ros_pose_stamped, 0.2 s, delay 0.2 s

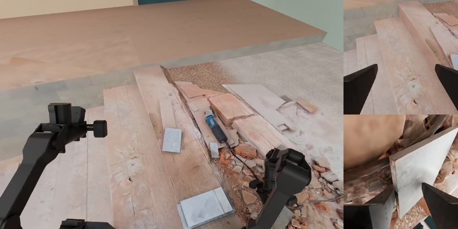R 160 -477 -28, -68 -1 -73, -62 -54 57, 37. L 353 303 293, 79 1 -62, 1 -100 0, 86. Camera -84 -51 828, 69 3 -73, 4 -100 -1
right_pose: {position: {x: 0.1600, y: -0.4766, z: -0.0284}, orientation: {x: 0.817, y: -0.446, z: -0.318, w: 0.178}}
right_gripper: {position: 0.0371}
left_pose: {position: {x: 0.3532, y: 0.3035, z: 0.2927}, orientation: {x: -0.899, y: -0.006, z: -0.437, w: 0.000}}
left_gripper: {position: 0.0860}

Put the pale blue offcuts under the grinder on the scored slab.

right_pose: {position: {x: 0.1588, y: -0.4761, z: -0.0274}, orientation: {x: 0.817, y: -0.446, z: -0.318, w: 0.179}}
right_gripper: {position: 0.0235}
left_pose: {position: {x: 0.3532, y: 0.3034, z: 0.2928}, orientation: {x: -0.899, y: -0.006, z: -0.438, w: 0.000}}
